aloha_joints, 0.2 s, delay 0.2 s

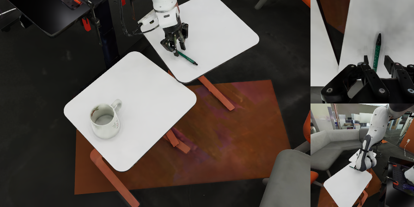R joints -10 53 19 -128 32 209 -34, 552 28 36, 39 -1 -92, 1 100 -1, 39. Camera 1002 -605 1076, -31 33 -89, 74 67 0
[-0.171, 0.931, 0.328, -2.237, 0.555, 3.644, -0.594, 0.44]

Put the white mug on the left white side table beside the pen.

[0.054, 0.669, 0.064, -2.289, 0.801, 3.344, -0.476, 0.43]
